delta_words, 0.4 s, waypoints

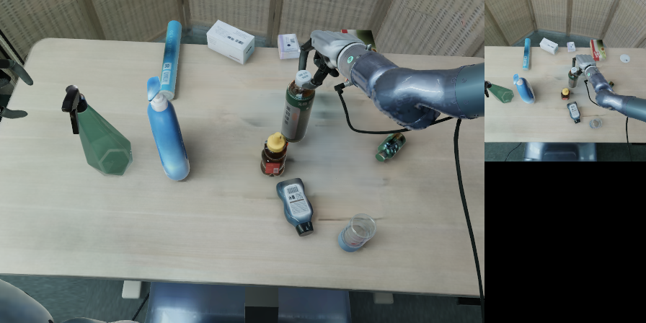R 125 600 502, -70 71 -8, -12 -1 99, 30, tips -40 92 111, -60 120 132, -60 81 85, -71 68 75, -75 71 47. L -420 590 446, 69 71 12, -4 -14 99, 58, tips -10 84 127, 3 134 140, 8 93 80, 28 73 79, 50 83 86. Camera 848, 0 89 46, 100 0 0

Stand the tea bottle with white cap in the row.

R left 49 up 2 away 13 ccw 2 close 30t500500500i500500500 L right 0 tipaway 0 open 7t500500500i500499500m500500500
